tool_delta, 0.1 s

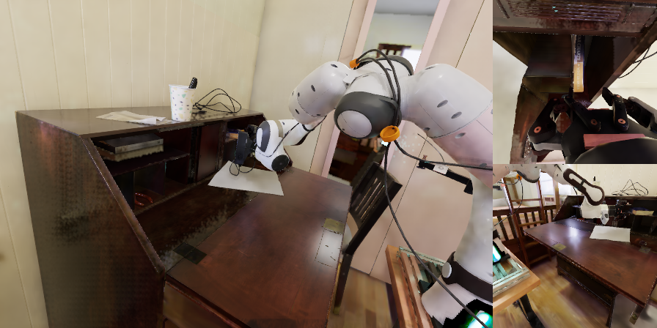R 33 250 1107, -38 -1 93, -2 -100 -2, 67. Camera 417, 5 33 94, 99 -15 0

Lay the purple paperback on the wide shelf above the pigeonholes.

R493532455501500503499
